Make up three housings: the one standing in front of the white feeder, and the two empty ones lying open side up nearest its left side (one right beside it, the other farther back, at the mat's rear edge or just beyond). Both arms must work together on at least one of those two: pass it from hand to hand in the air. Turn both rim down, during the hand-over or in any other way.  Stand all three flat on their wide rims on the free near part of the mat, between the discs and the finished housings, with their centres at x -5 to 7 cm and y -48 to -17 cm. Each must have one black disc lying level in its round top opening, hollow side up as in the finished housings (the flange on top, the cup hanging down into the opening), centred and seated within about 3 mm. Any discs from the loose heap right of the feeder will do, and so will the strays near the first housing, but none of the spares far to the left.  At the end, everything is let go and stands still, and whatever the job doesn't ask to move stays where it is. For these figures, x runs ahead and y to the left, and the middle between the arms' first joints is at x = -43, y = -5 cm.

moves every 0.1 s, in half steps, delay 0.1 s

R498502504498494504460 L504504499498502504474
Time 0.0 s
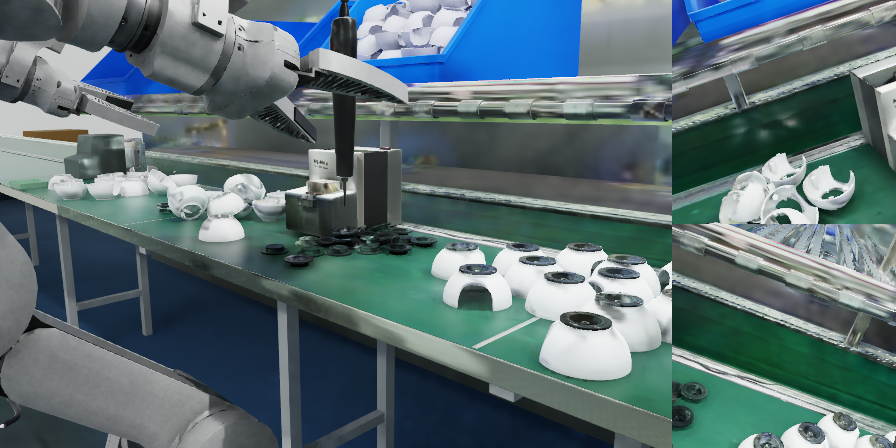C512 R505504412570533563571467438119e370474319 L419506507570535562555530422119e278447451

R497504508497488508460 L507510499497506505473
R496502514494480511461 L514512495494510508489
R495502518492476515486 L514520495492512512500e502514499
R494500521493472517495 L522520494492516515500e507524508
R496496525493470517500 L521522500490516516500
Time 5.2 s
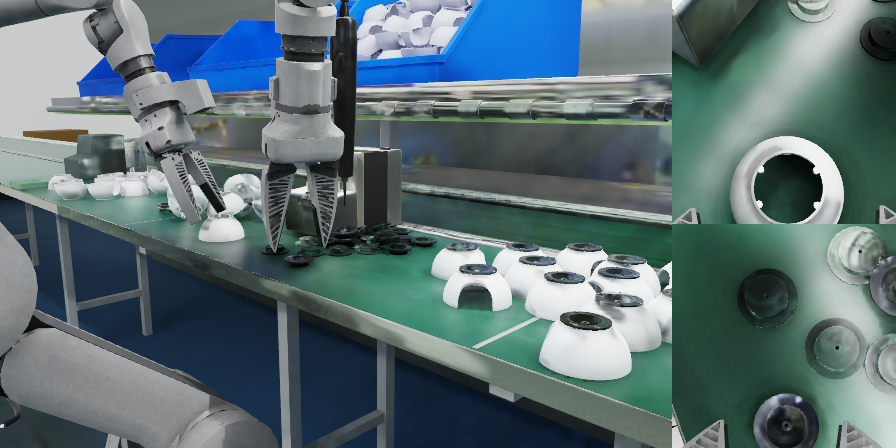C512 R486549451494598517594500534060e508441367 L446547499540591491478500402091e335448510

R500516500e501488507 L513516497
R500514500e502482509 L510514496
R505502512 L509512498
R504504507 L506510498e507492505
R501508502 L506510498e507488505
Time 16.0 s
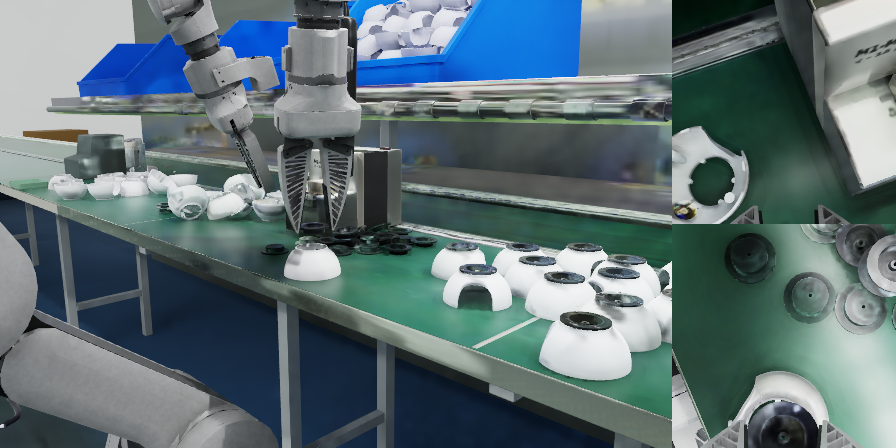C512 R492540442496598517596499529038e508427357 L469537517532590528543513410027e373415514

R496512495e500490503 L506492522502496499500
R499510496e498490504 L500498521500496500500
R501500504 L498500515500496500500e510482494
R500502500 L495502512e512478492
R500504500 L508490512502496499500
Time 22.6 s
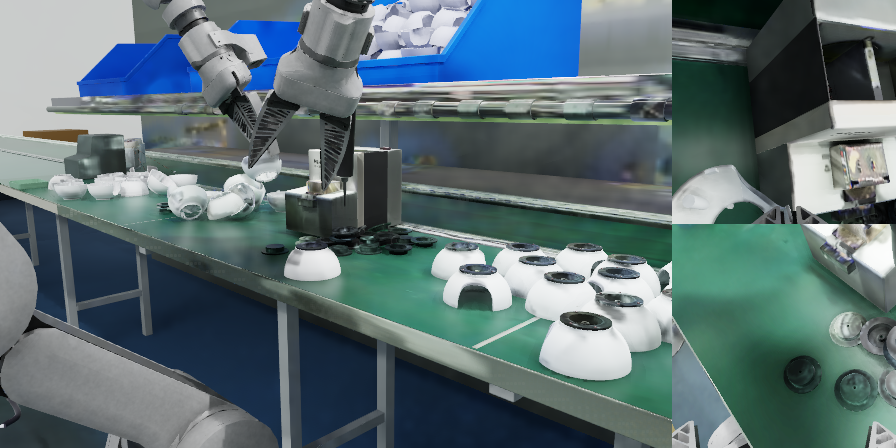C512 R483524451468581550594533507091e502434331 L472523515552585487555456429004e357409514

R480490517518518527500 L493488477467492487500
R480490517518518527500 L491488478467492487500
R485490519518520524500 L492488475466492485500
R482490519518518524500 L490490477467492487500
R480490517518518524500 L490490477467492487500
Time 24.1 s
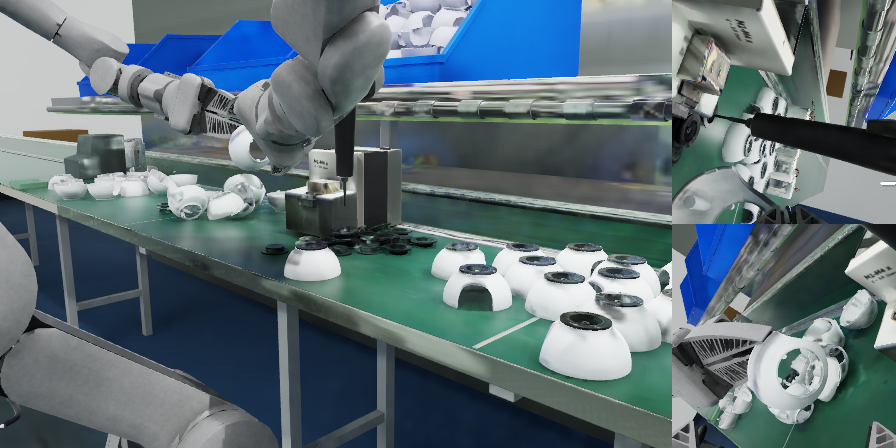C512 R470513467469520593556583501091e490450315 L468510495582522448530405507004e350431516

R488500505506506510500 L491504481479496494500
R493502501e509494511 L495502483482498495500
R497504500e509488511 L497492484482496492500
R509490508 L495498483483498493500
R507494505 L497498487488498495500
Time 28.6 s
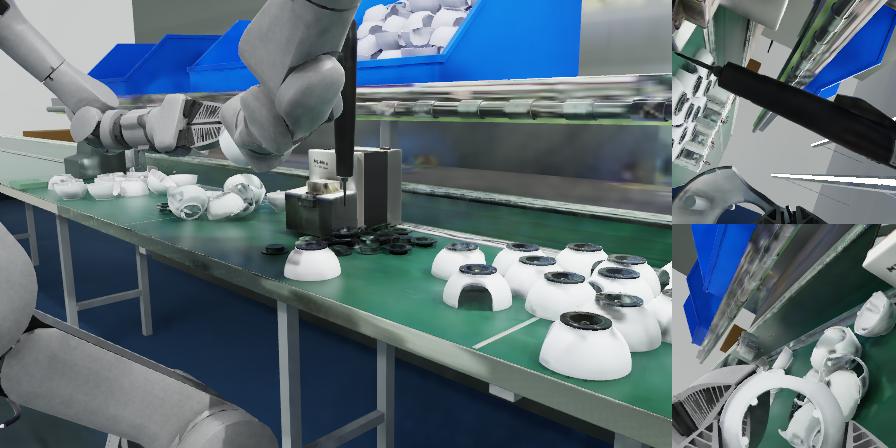C512 R464515481471517594552585500067e501449333 L466508488587495450517409538004e354444516

R500500500500500500506
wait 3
L500500500500500500521
L500500500500500500521
L500500500500500500513
hold
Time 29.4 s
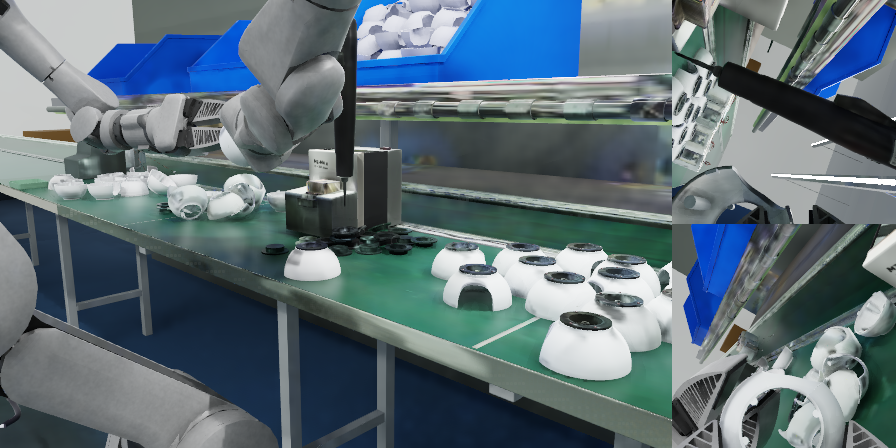C512 R464515481471517594552585500067e501449332 L466508488587495450517409538022e354444516

hold
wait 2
R507500483499498498500 L482502510
R513498470499496496500 L465502520
R525504468495492488500 L453510541511500506500
R534510472494486481500 L451516554519502510500
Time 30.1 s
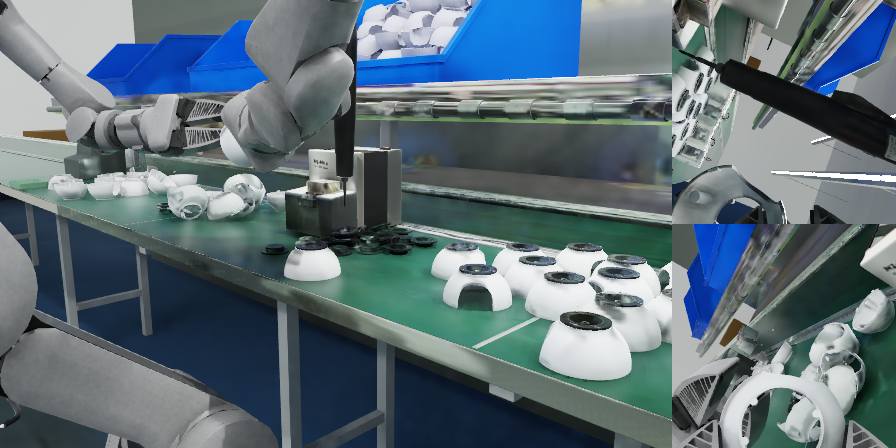C512 R465515477469519593555584501067e500447330 L461509490586496449517409537023e353443515

R544514474492482475500 L473514554528504513500
R547518472489480472500 L496514546532504515500
R547516472490480471500 L506510543534504515500
R547516472492480473500 L506510540534504515500
R547518472490480474500 L506510543535504512500
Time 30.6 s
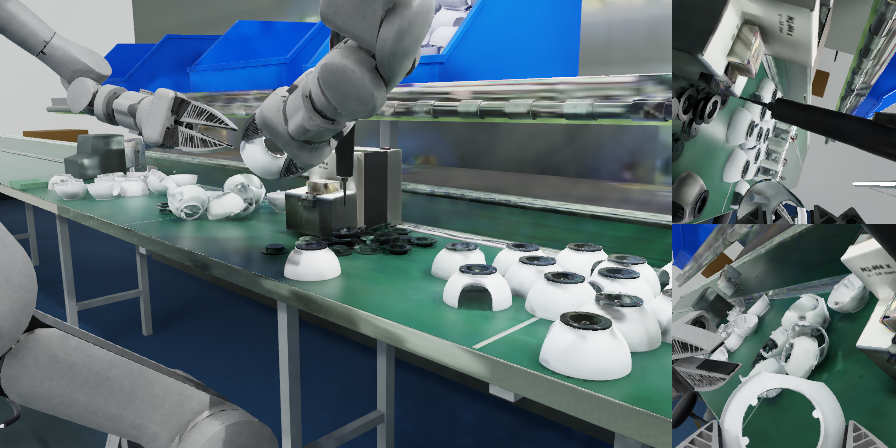C512 R475519470459534585572570506067e500440329 L457514500582521447532406512023e347434516

R546520470489480472500 L506510543535506512500
R546520470490478471500 L504512541534506515500
R546518470490478471500 L507510542534506515500
R546520470489480472500 L510508542536504514500
R543518470489480472500 L511508543535504512500
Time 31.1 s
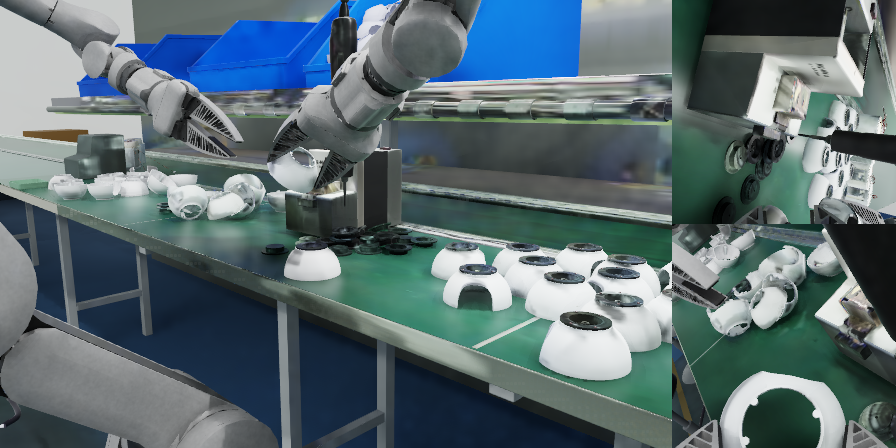C512 R486524463455552573585551516067e503433332 L457520509574548453545413481023e345426515

R544518469489478472500 L513506542533506513500
R544518469489478472500 L513510542534506515500
R546520470489480472500e503488513 L517508541536506514500
R543520470489480472500e504490510 L517510541536506514500
R543518470490480474500 L522510540534506515500
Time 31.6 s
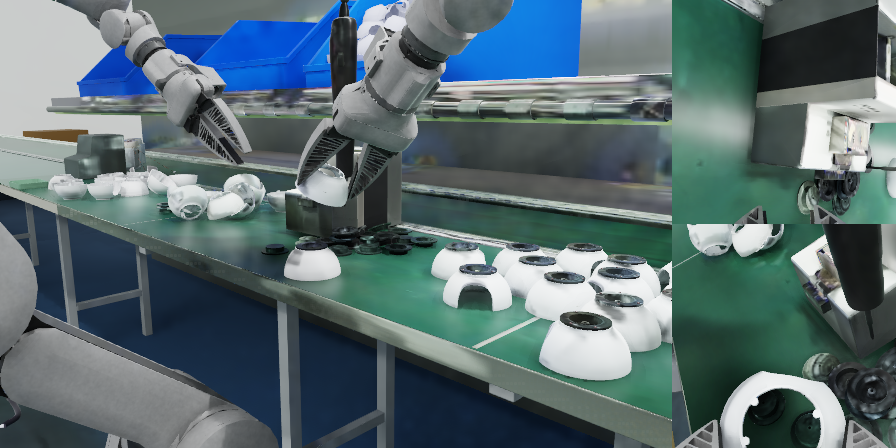C512 R496529455458569558591530530067e505428337 L459524519563570467554430454023e346419515

R543516470490480474500 L523510538534508515500
R546518470489480472500 L524510540533508513500
R544518469489478472500 L526510541533506513500e531490502
R544518469490478474500 L527512540534506515500e535494504
R543518470490480474500 L522522534533508516500
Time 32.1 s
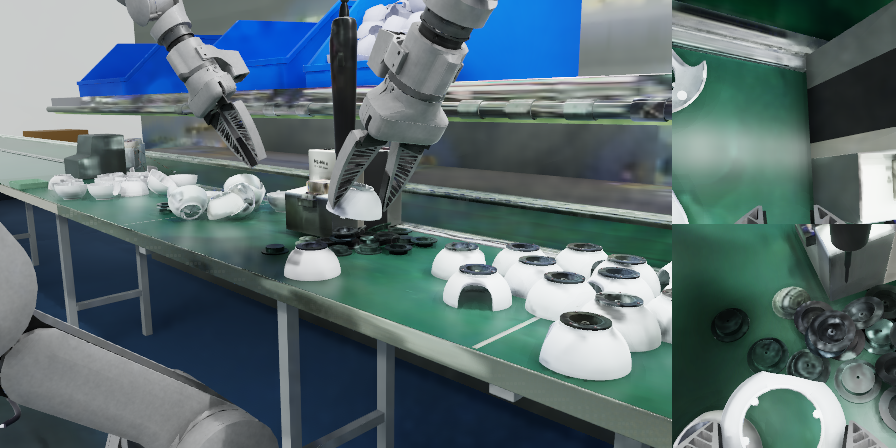C512 R508534447467583544588511546067e506423341 L464527529551585488559455433023e353415515

R535528477493482477500 L522522534533508516500
R528538481493484480500e502508509 L527516537534506515500
R514550485496492490500e504524507 L526514536533506513500
R502552493 L521512530528506513500
R500544494 L517510522521504511500
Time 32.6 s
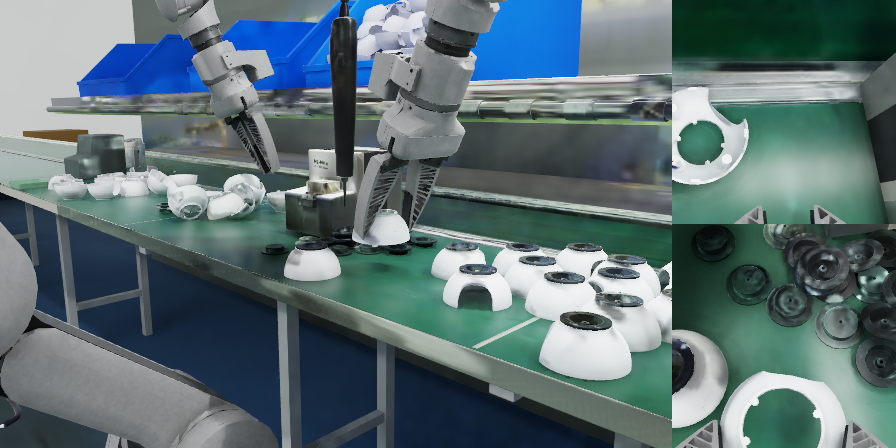C512 R515543443476590536583499556066e506423344 L469532538539592511559485421023e365413515

R499532496 L516510524519504510500
R498522501 L513512523521504508500e533510498
R500518503 L510512520518502508500e527512497
R501514502 L508512515512502508500
R501508502 L505506512508502503500
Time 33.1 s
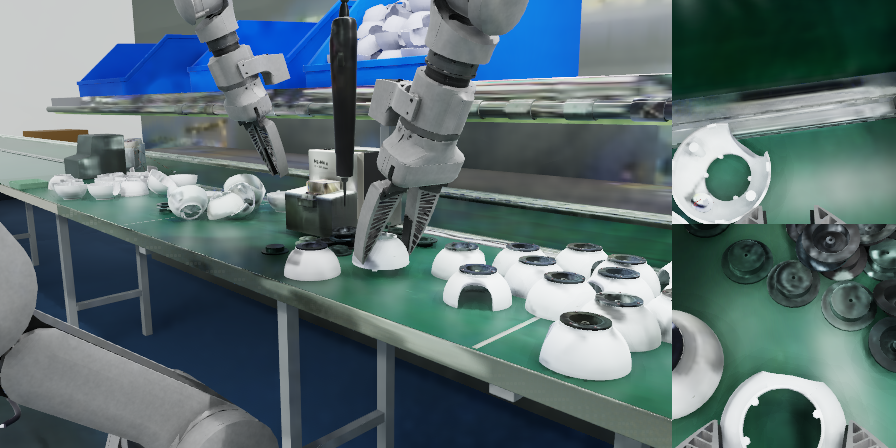C512 R515550442476590536583500556066e507427345 L473534544532591525557503418023e374414514

R501506502 L504504510507502502500
R501506502 L504506510508500503500
R500508503 L504506510507500505500
R500506503 L502506511507500505500
R501506502 L501506513508500503500
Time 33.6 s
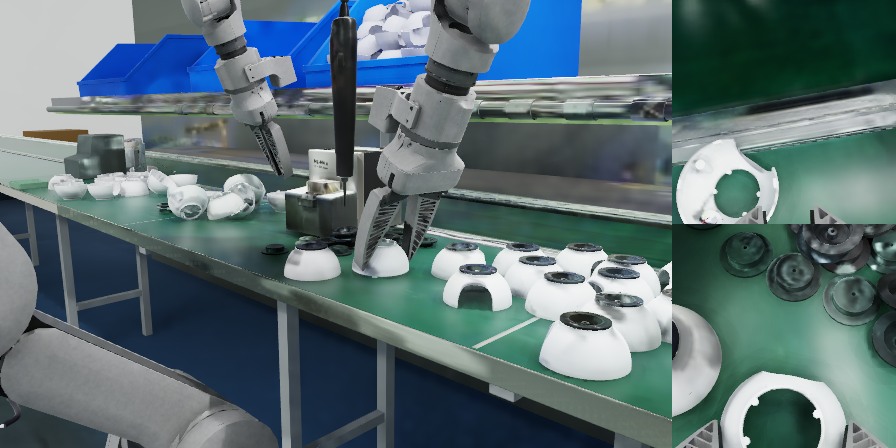C512 R515552442476590536583500556066e507428346 L474535546530590530555510417023e378414513

R501506502 L501506510508502503500
R501504502 L500506506
L497504503
R501502502499500498514 L495504504
R501502502499500498514 L497502505
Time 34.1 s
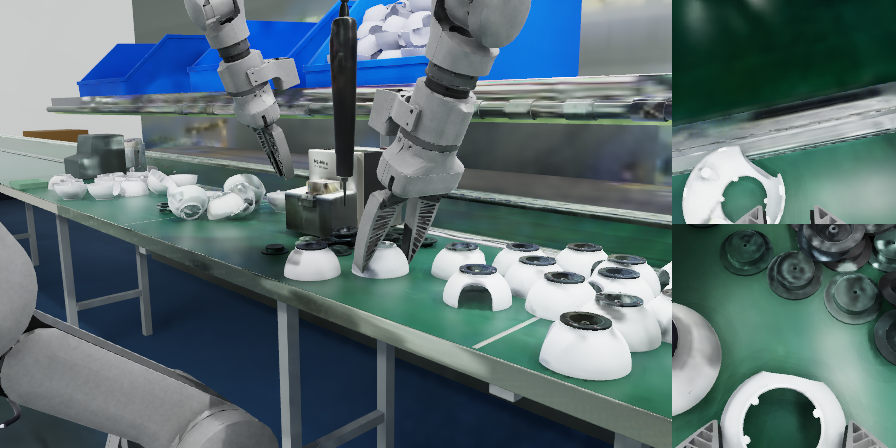C512 R515553442476590536583500556069e507428346 L475536547529590533554514417023e380414513

R500500500500500500509 L497502505
L498502504
hold
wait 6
R502482499
R503464495
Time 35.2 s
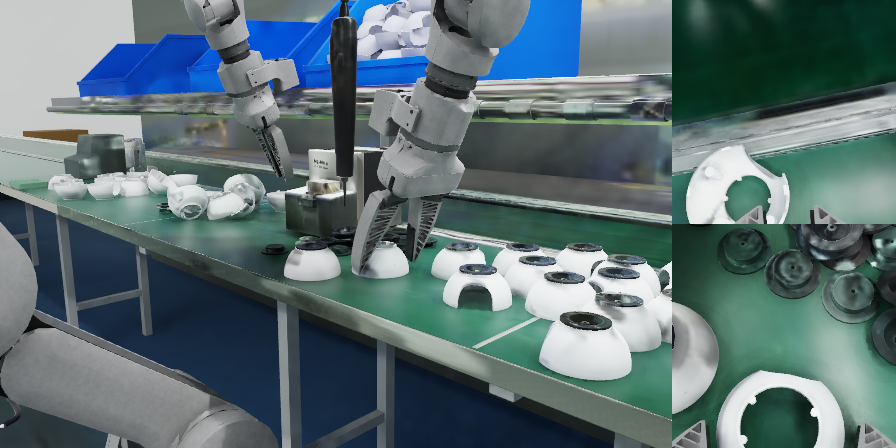C512 R515552442476590536583500556079e507428346 L474536547528590534554514417023e380415513

R516442500497500497495
R524428503495500497495
R532444530492502494492
R539466556489504491492
R536484556489502491492e508500573
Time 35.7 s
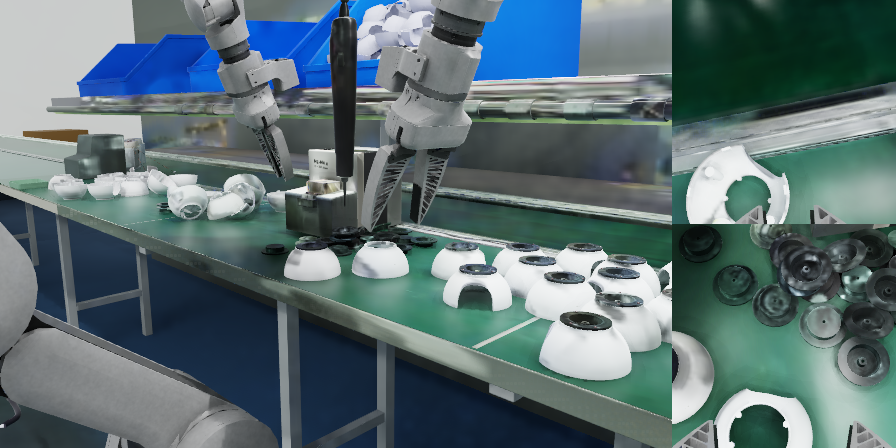C512 R519539447478592533583500555069e507422350 L474536547528590534554514417023e380415513

R532498552488502492492e505514575
R535508549485502492494
R532508552485502492500
R528512553488502492500
R527518548489502494500
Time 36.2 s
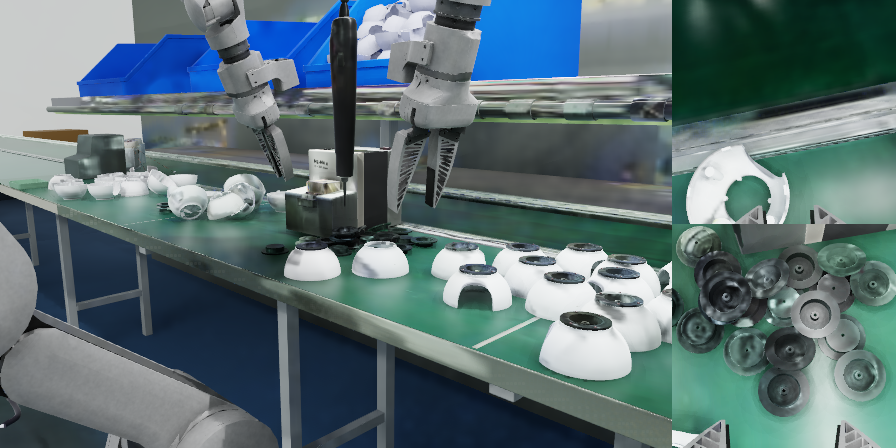C512 R527537462485596524584500554058e507423370 L474536547528590534554514417023e380415513

R522518540490502495500
R516514534493502495500
R510510520
R510508515496500498500
R513508515495500497500
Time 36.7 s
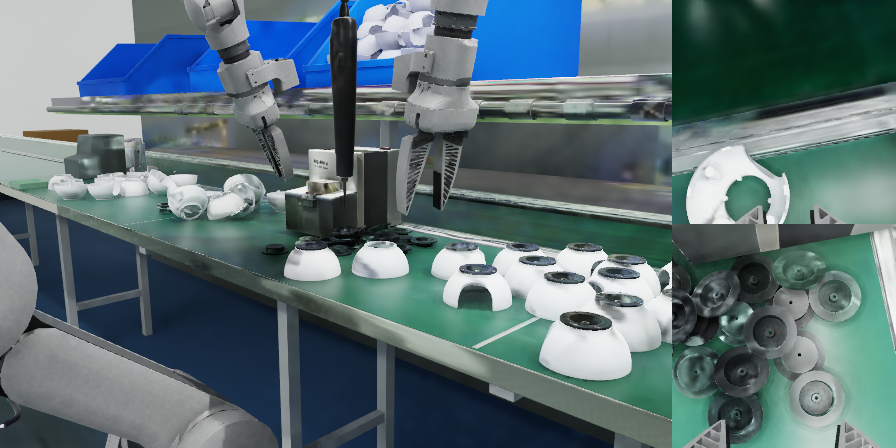C512 R531540470488598518584500554058e504429384 L474536547528590534554514417023e380415513

R510508518
R508506515
R508504512497500497500
R506504510
R506504510
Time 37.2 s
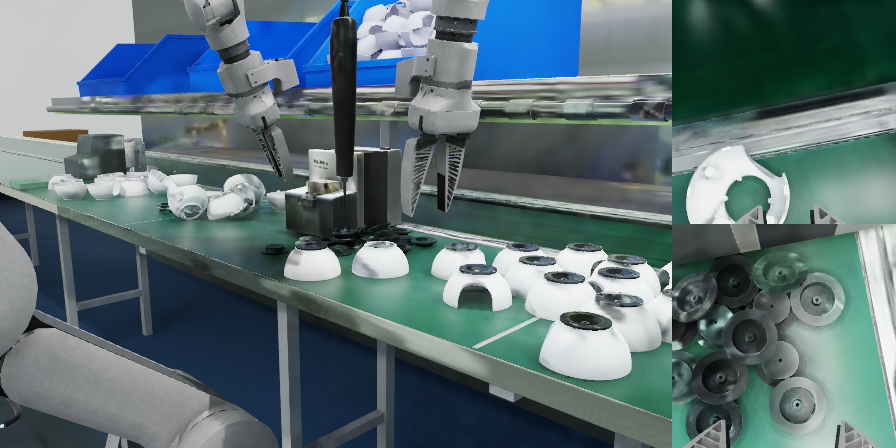C512 R533541474490598516584500554058e502433390 L474536547528590534554514417023e380415513

R508504509499502498500
R505504509
R504502505
hold
hold
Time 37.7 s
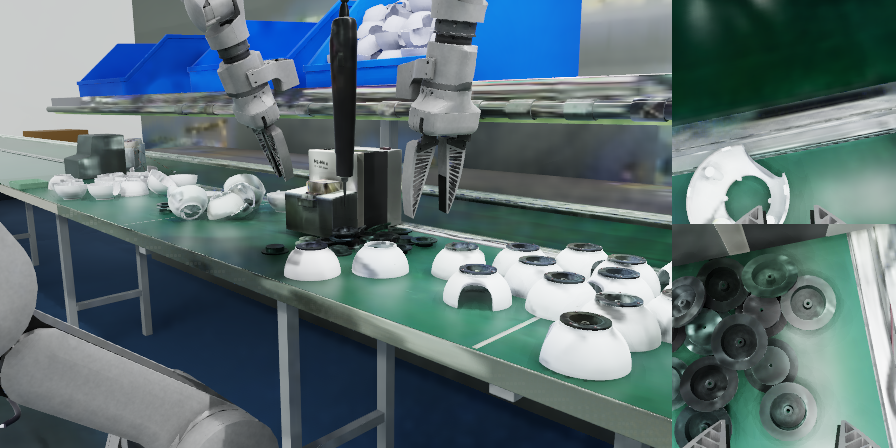C512 R534542475491598515585500553058e500435393 L474536547528590534554514417023e380415513

hold
R501518504
R501534507
R498534504
R497528503
R500524506
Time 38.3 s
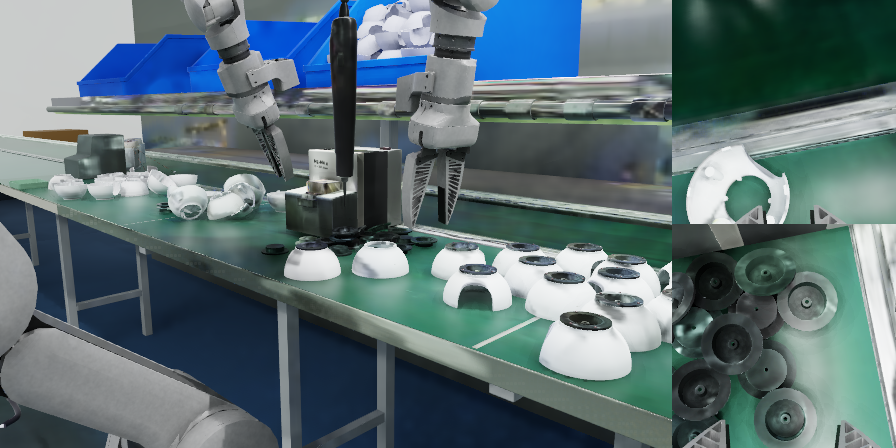C512 R534547476491598515585500553058e499439395 L474536547528590534554514417023e380415513

R500522506
R497520503
R498512501
R501508502
R503508503
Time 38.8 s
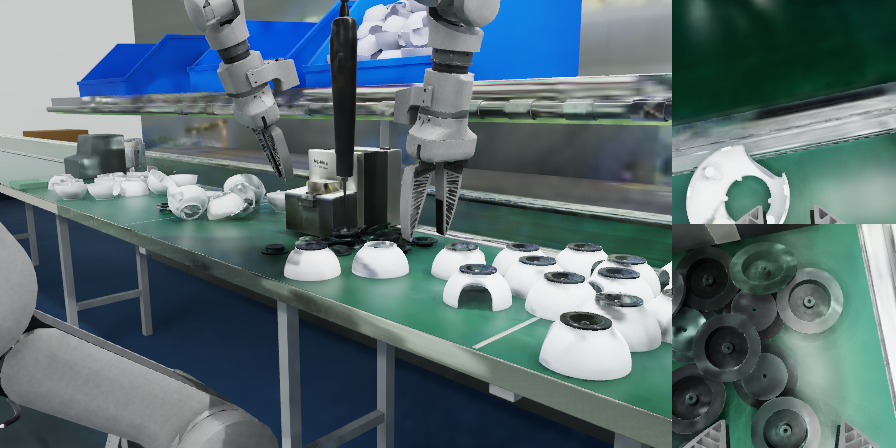C512 R534551477491598515585500553058e497443396 L474536547528590534554514417023e380415513

R500512503
R498512501
R498512501
R501506502
hold
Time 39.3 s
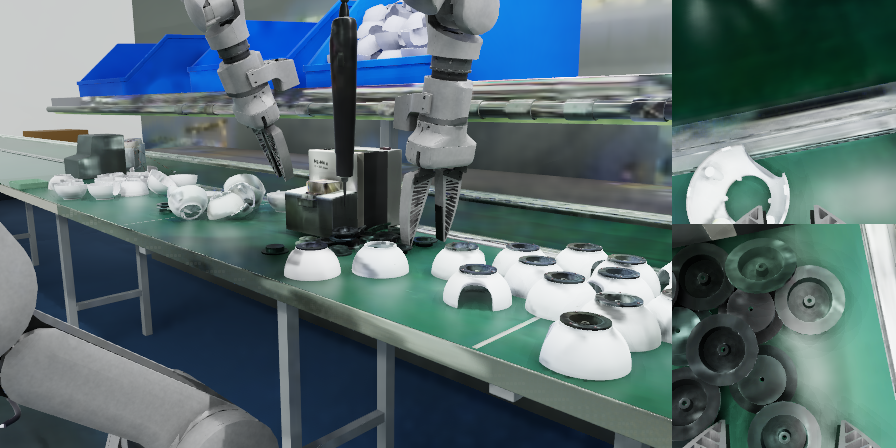C512 R534554477491598515585500553058e496446397 L474536547528590534554514417023e380415513

R501500502499500498495
R500500500499500498495
R502500499500500500494
R503500497500500500494
R503498500500500500494
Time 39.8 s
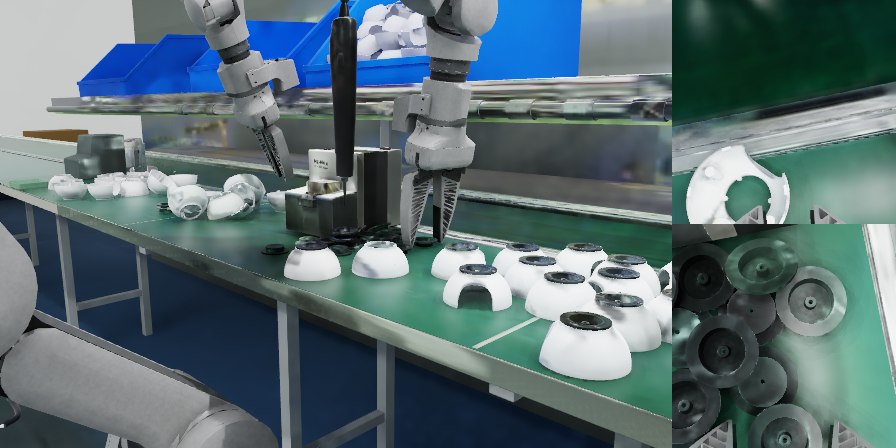C512 R533554477491598515585500553049e496446398 L474536547528590534554514417023e380415513

R500500500500500500494
R500502500500500500494
R500500500500500500494
R500500500500500500494
R500500500500500500494
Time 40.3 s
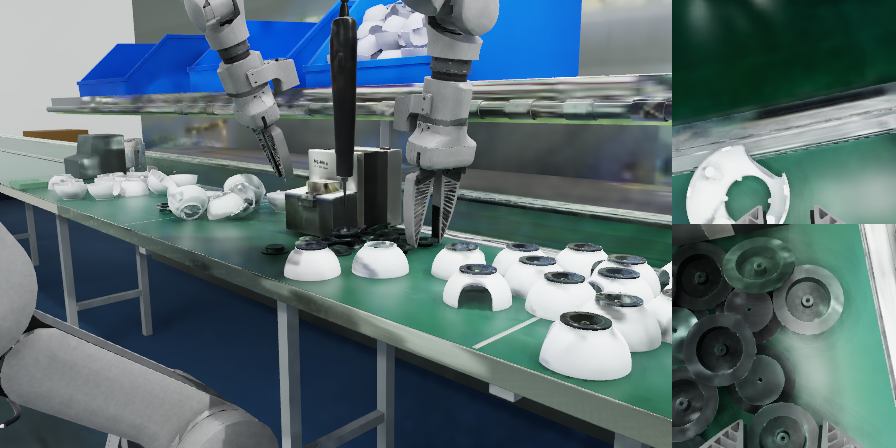C512 R534554477491598515585500553039e496446398 L474536547528590534554514417023e380415513

R500500500500500500495
R500500500500500500495
R500500500500500500507
hold
hold
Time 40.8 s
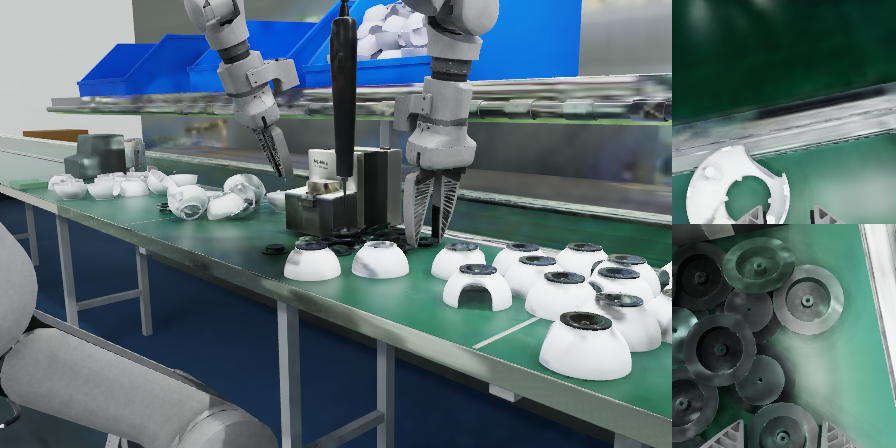C512 R534554477491598515585500553038e496446397 L474536547528590534554514417023e380415513

hold
R500480500
R500462500
R502432496
R502412490
R495426470499504498500
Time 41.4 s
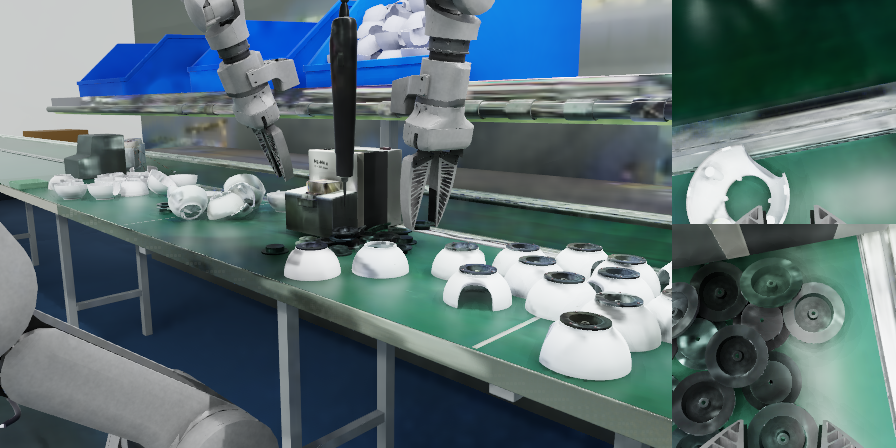C512 R532545477490598515584500554039e499438395 L474536547528590534554514417023e380415513

R483448451499506498500
R479464446
R477480443500506500500e524462431
R471494437500506500500e522476425
R467500436500506500500
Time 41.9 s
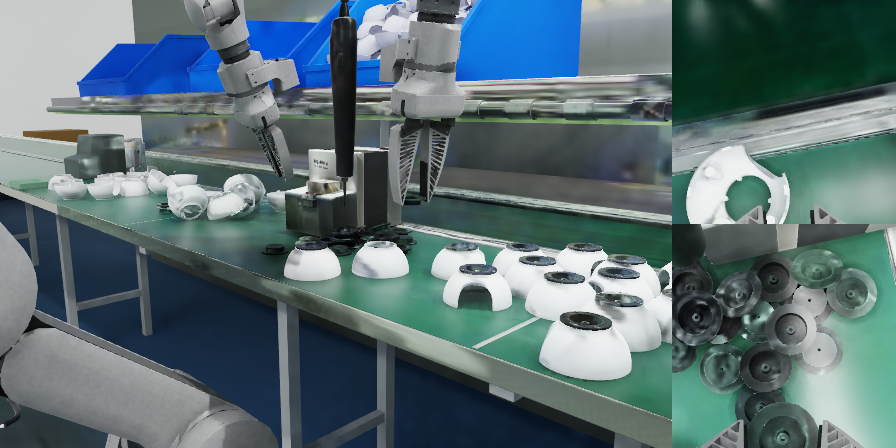C512 R526536466491599514586500551039e505423381 L474536547528590534554514417023e380415513

R469500437502506499500
R467500436500506500500
R469502434498506501500
R483500462
R486504469
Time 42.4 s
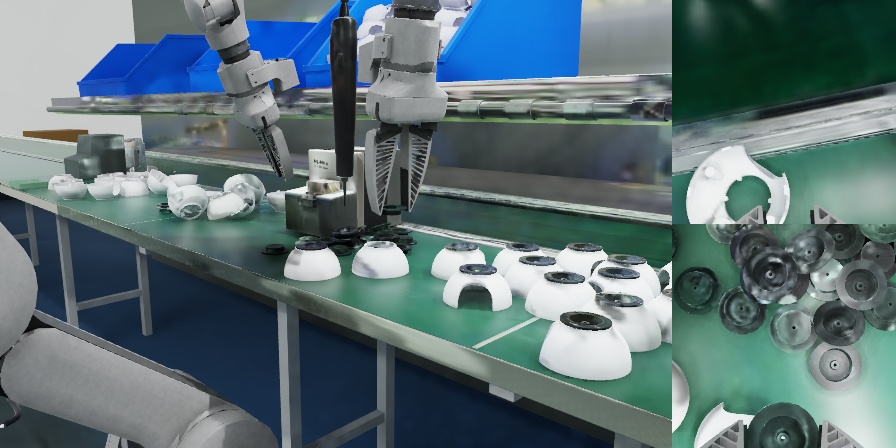C512 R518536452492598515588500548039e507419366 L474536547528590534554514417023e380415513

R485510465500504500500
R483512462e502512463
R486510469e502514472
R491506484
R498510491
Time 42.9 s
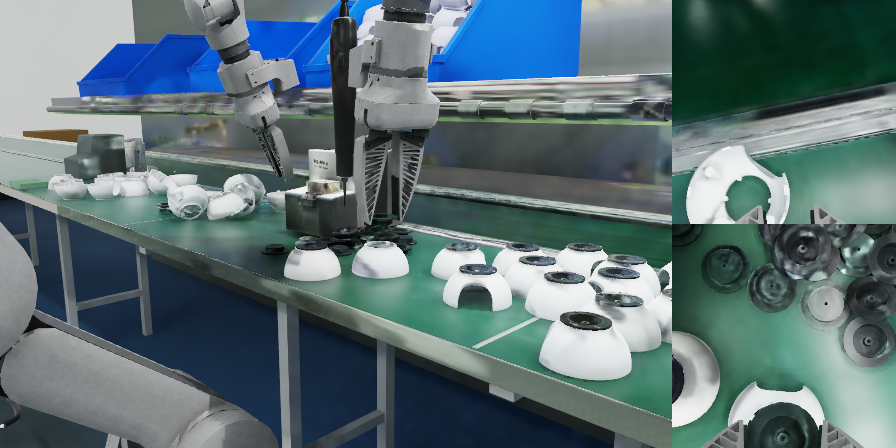C512 R514538445492598516589500546039e508420359 L474536547528590534554514417023e380415513

R500514494
R498516494
R496516495
R497514497
R499514496
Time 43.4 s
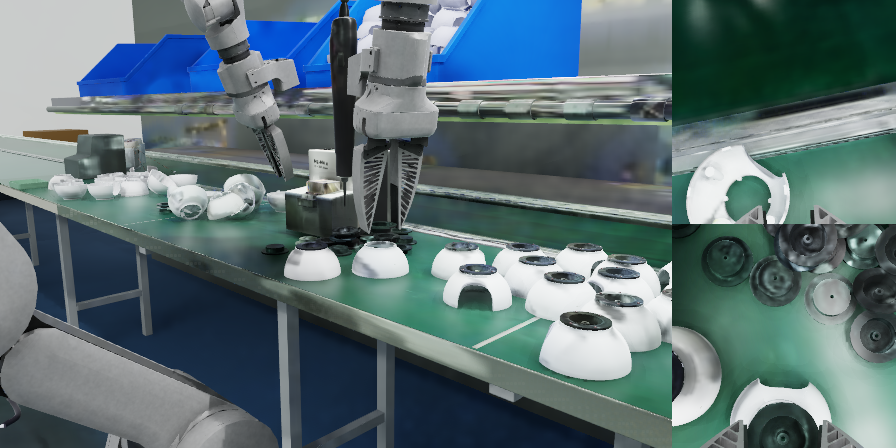C512 R514541444492598516589500546039e508421358 L474536547528590534554514417023e380415513

R499514496
R500512494
R500508494
R502506496
R502504496
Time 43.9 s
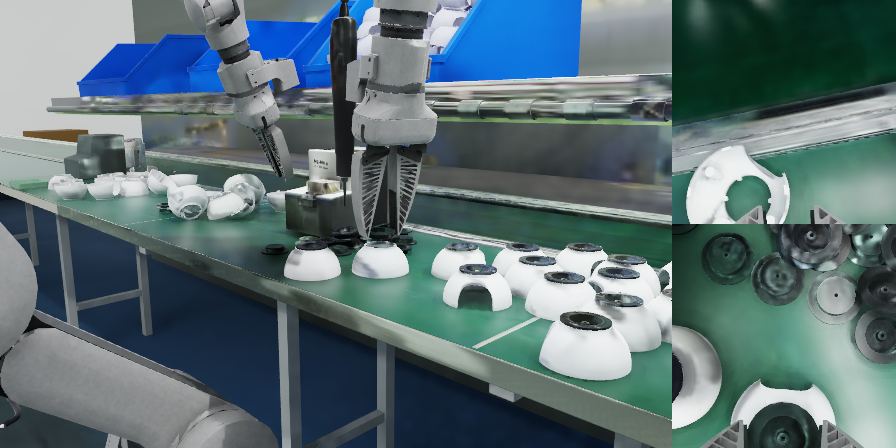C512 R514543444492598516589500546039e508422358 L474536547528590534554514417023e380415513

R502504496
hold
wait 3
R502502499499502498504 L505518506
L512536514500498500500
L508530509
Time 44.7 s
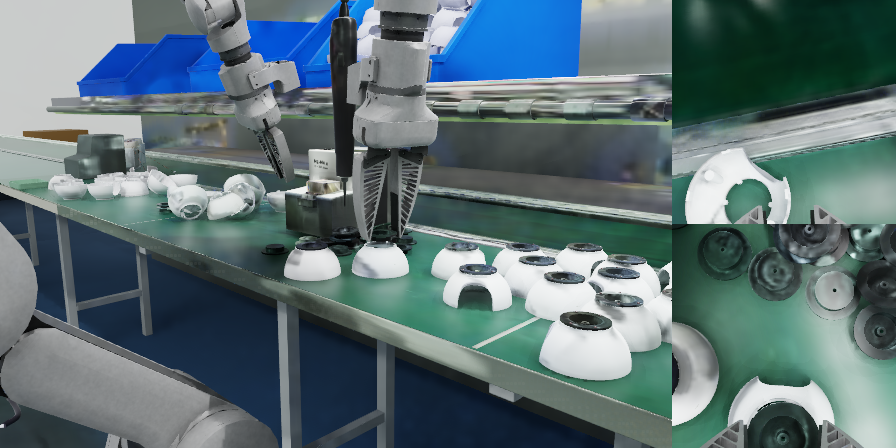C512 R514543443493599515589499546038e508423358 L475538548528590534555514418023e381416512

R498502501 L507528508
R498504501 L508528509
L508530509
R501502502 L505520506
L504516505
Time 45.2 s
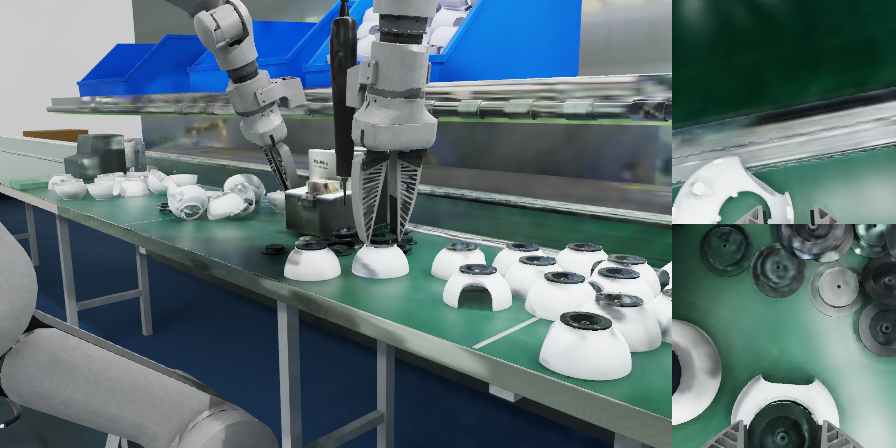C512 R514544443493599515589500546038e508423359 L477545551528590534555514418023e385420512

L504516505
R503502503 L503514503
L503512503
L504512505
R500500503 L503512503
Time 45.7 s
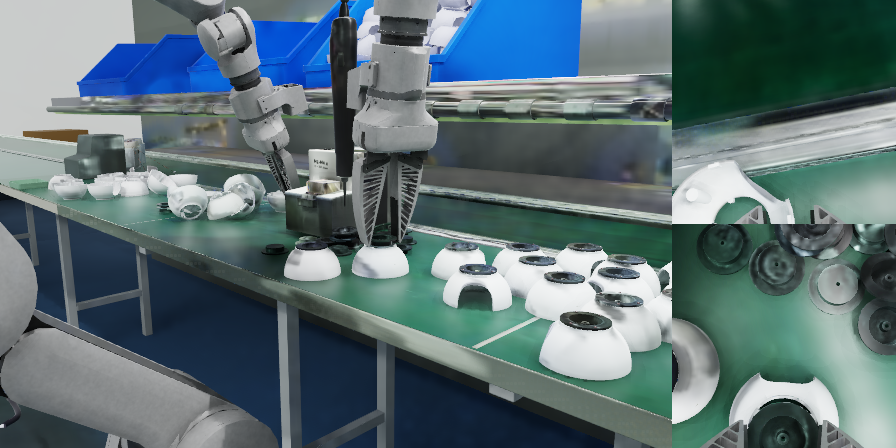C512 R514545443493599515589500545038e508423359 L478548552528590534555514418023e387421511

L503508500
R498504501
R498504501
R500504500
hold
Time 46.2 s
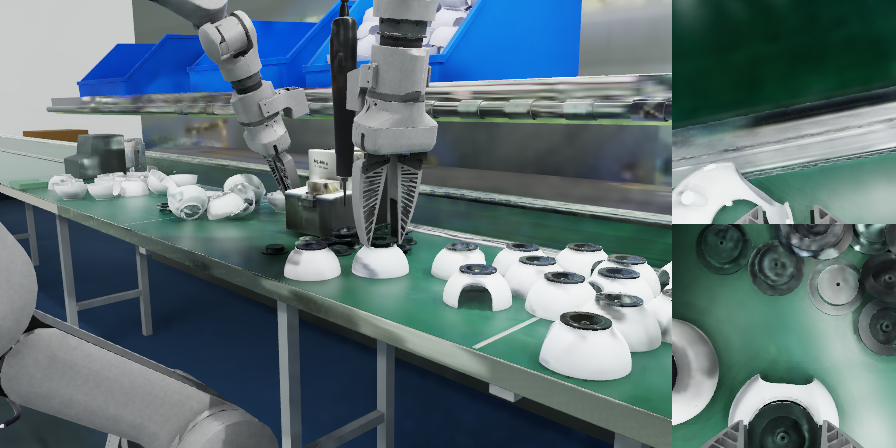C512 R514545443493599515589500545038e508423359 L479549552528590534555514418023e388422511

hold
hold
R500502500501500502514 L500500500500498500494
R500502500501500502513 L500500500500498500494
R500502497500500500508 L500500500498500501489
L500500500500500500491
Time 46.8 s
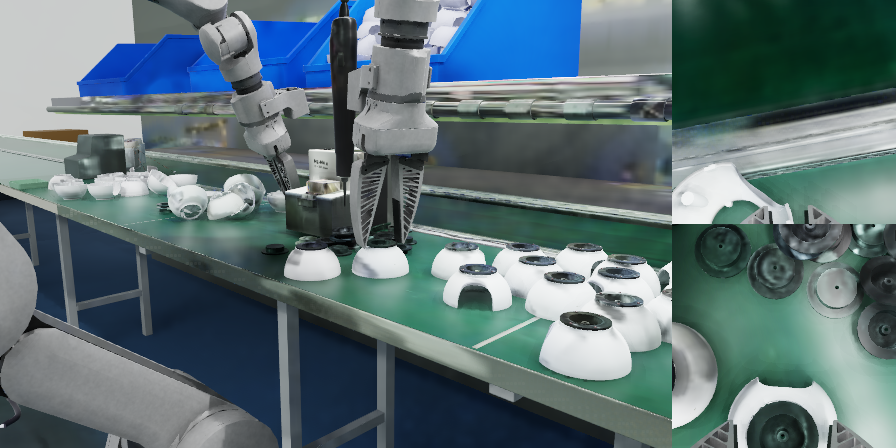C512 R514545443492598516589500545050e508424359 L479549553528590534555514418014e388422511

L499500498500500500494e494504502
L500500500500500500495
L496502501
L497500503
L497500503500500500504
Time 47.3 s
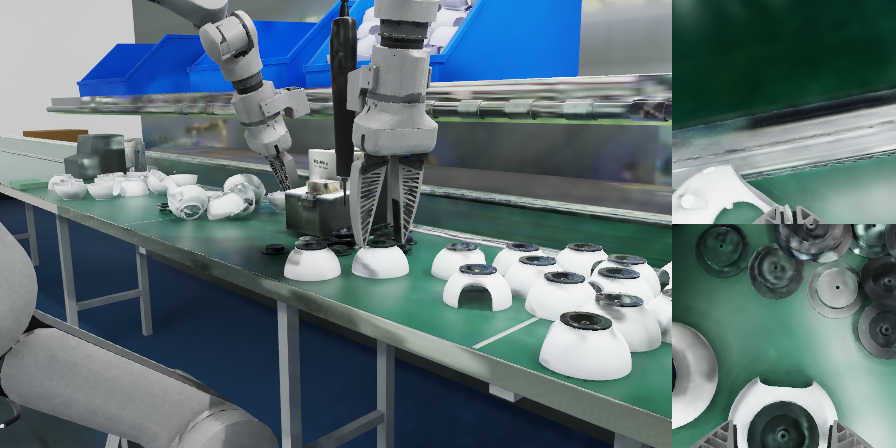C512 R514545443492598516589500545050e508424359 L479549552528590534555514418005e388423511

hold
hold
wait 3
R500480500 L502480499
R500460500 L502460499
R498430504501502502540 L506424498
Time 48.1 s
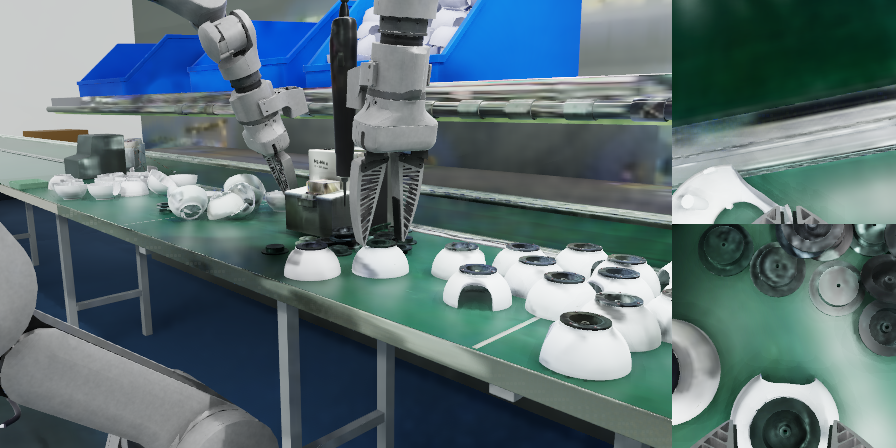C512 R514544443493599515589500545050e508423358 L478548552527590534555514418005e387422511

R494410505504504505540 L506402498497498497500
R482428516510510515523 L505406485484496490500
R471452525517518522506e498518459 L499420472474496486500e440476513
R468470528518520524500e499534456 L495448464471494483500e437496516
R462486517515520526500 L487480461467492484500
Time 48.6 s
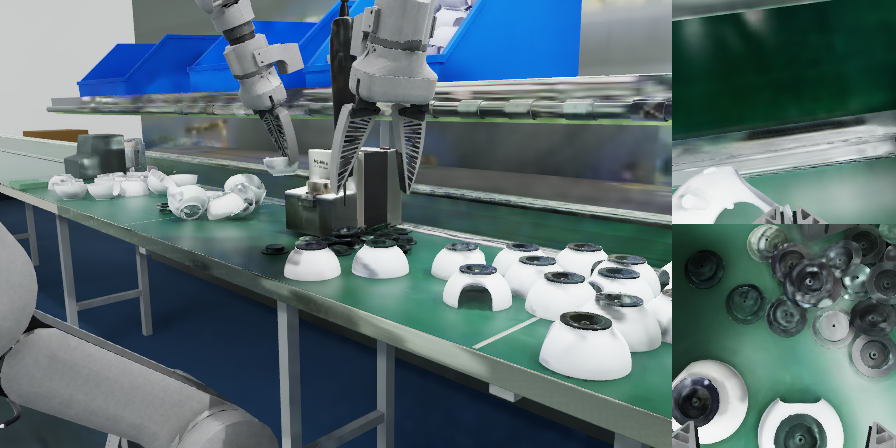C512 R510529446484596523592507538092e507420351 L478528547533591523557500418005e378414513

R461490519517520528500 L487490458466492485500
R466486525520520525500 L491486460467492484500
R466484525520520525500 L491486460467492484500
R463482525518520527500 L493484458467494484500
R466482525517520525500 L493484461467494484500
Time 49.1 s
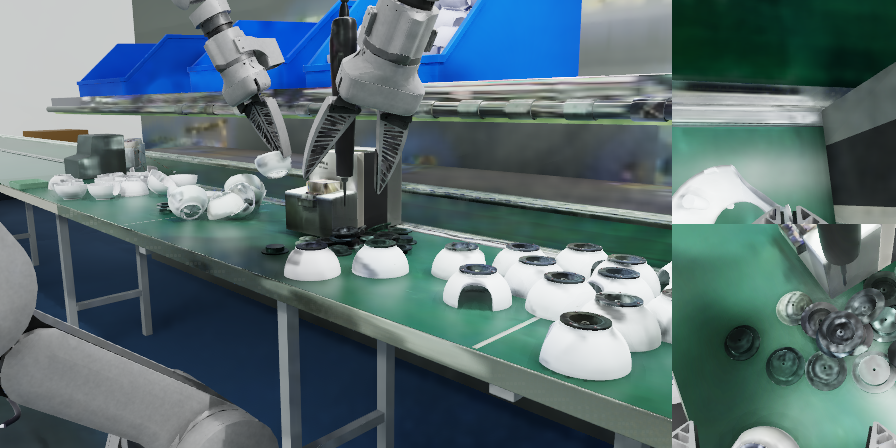C512 R500526449468585541594525523092e506428340 L476525536545589498560468426005e366416515

R466482525518520524500 L493484461467492484500e457526506
R466482525520520525500 L491486460467492484500e459530504
R467482523518520527500 L484496458466492485500
R469484522517522525500 L487492461466492485500
R466484522517522525500 L493484461467492484500
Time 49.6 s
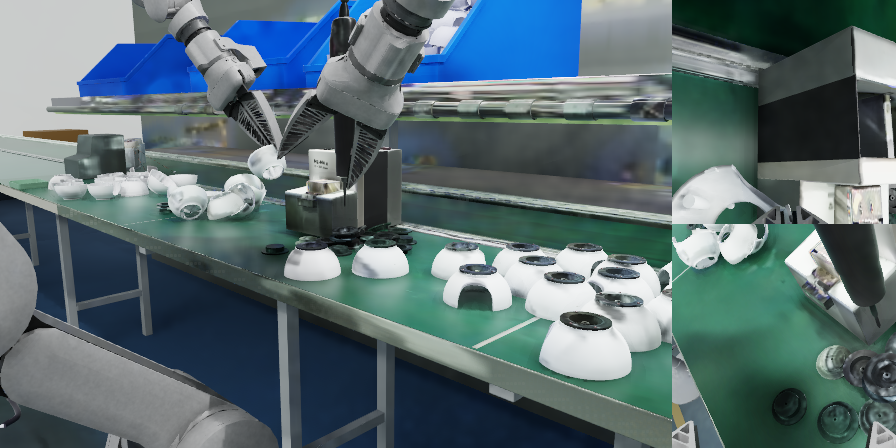C512 R491522455459570559590543511092e502435331 L474521525558578476557440443004e357421516

R463486519518520527500 L491484460467492484500
R466488519517520525500 L491484460467492484500
R468488518517520525500 L491486460467492484500
R466486519518520527500 L491486463467492484500
R466488519518522527500 L491486463467492484500
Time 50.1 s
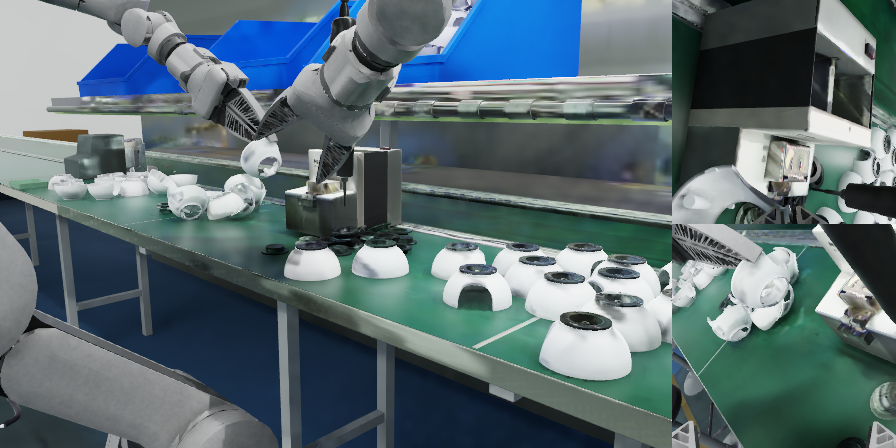C512 R482519460458550576579561504092e496442322 L472517513570559459549419467005e351427516

R468488518515522526500 L491486463467492484500
R468486518515520526500 L490488461466492485500
R469486519517520525500 L490490461466494485500
R466488519517520525500 L490490461466494485500
R466488516517520525500 L490492458467494487500e488542495
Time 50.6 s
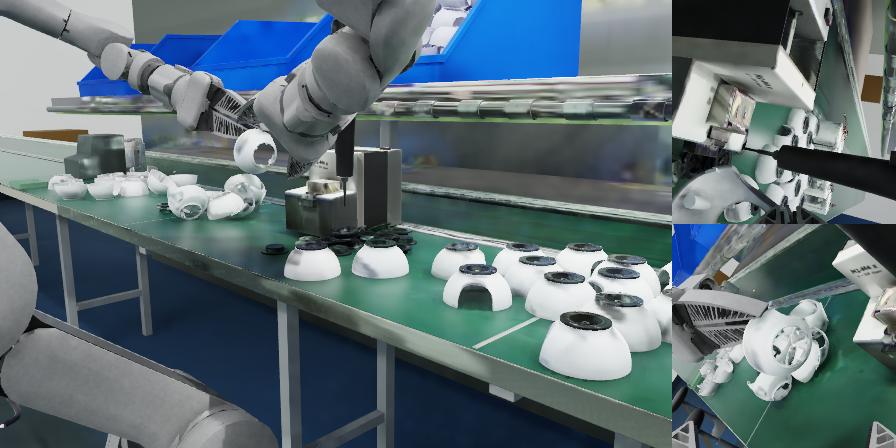C512 R474515465464529589563577501092e492447316 L470513503580534450537407496004e348434516

R469490514514516522500 L490492455467494487500e489544494
R475492511510512518500 L487498458467492487500
R485496508506508510500 L492500473479496492500
R494498502e509492511 L494500481483496493500
Re512486511 L497494479482496492500
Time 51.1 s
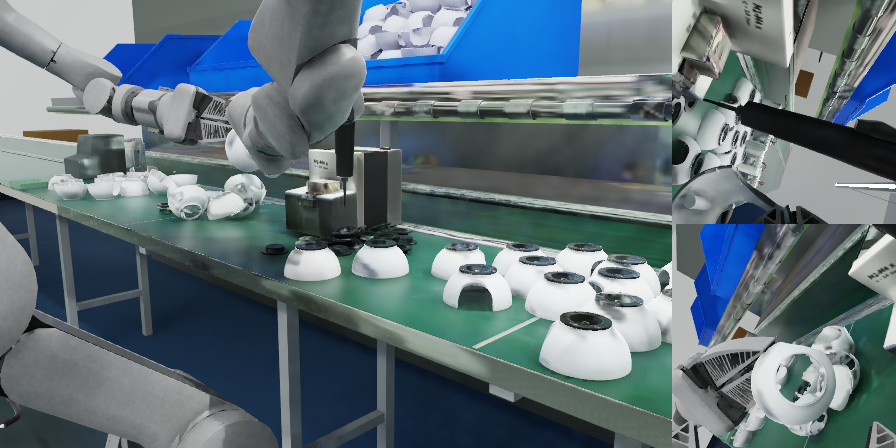C512 R468514467471516594551586501092e491451316 L467510494585512448526406520004e346443515

R512484511 L496496477483496493500
R509490508 L498498480488498495500
R508496503 L501498492493498495500
R507496502 L502498493495498497500
R505496503 L502498493493498495500
